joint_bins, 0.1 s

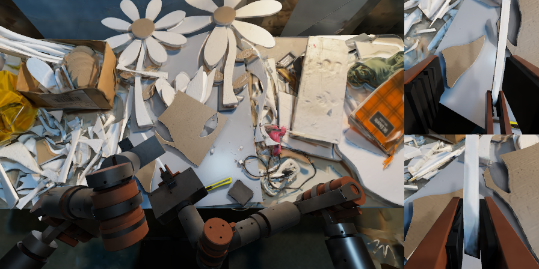R joints -16 84 25 -106 28 89 60, 570 36 155, 68 47 -56, 57 -82 0, 9. L joints -165 -109 135 -75 -34 138 -108, 595 96 249, 25 18 -95, 58 -82 0, 42. Torso joints 373. Base. Camera 500 -73 783, 29 -1 -96, 2 -100 1

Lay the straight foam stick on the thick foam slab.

128 128 128 128 128 128 128 18 128 128 128 128 128 128 128 150 128 128 128 128
